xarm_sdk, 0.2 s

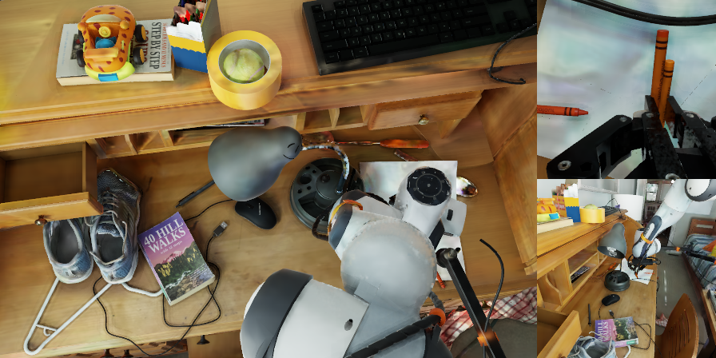R 536 -389 15, 6 -16 -99, 91 42 -1, 15. Camera 244 -69 1115, 36 -1 -93, -4 -100 0
arm.set_servo_cartesian([535.9, -389.5, 14.9, -179.3, 9.6, 114.9])
arm.set_gripper_position(143)

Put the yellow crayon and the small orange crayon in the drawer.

arm.set_servo_cartesian([530.1, -389.0, 45.5, -178.8, 9.1, 115.0])
arm.set_gripper_position(4)
